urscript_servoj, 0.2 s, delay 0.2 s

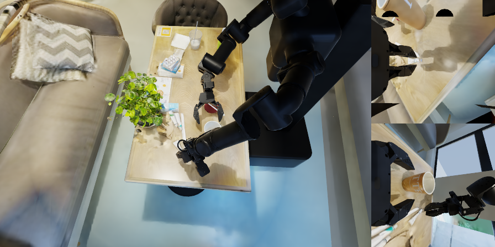R joints -36 -7 66 -81 -22 20 40, 318 294 80, -17 89 -42, 98 16 -6, 101. L joints 48 126 -2 -89 -103 1 28, 450 442 50, 24 -36 -90, 83 56 0, 26. Camera 403 828 1114, 4 -46 -89, -100 -7 -1
servoj([-0.6313, -0.1277, 1.1471, -1.4156, -0.3754, 0.3407, 0.7061]) # right
rq_move(17) # right
servoj([0.8378, 2.1986, -0.0371, -1.5544, -1.8010, 0.0229, 0.4971]) # left
rq_move(194) # left

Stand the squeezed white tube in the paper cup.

servoj([-0.6113, -0.1504, 1.2102, -1.4059, -0.3852, 0.2190, 0.6151]) # right
rq_move(195) # left
